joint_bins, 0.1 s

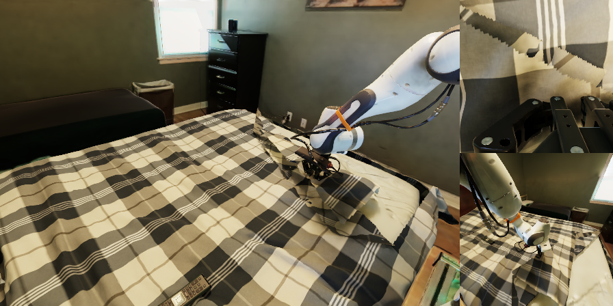R joints -30 36 4 -115 -3 153 65, 546 -254 111, 3 2 -100, 100 0 3, 12. Camera 180 543 713, 65 -56 -52, -63 -78 5

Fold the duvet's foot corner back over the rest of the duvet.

128 129 128 128 128 128 128 15
